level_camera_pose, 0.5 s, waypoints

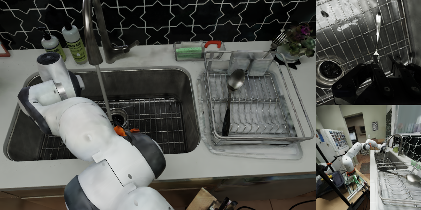R -394 852 483, -15 99 -3, -94 -13 31, 26. Camera 1009, 0 85 53, 100 0 0
R401713371485599497406487531026

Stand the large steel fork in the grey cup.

R397740371481598499408483534026
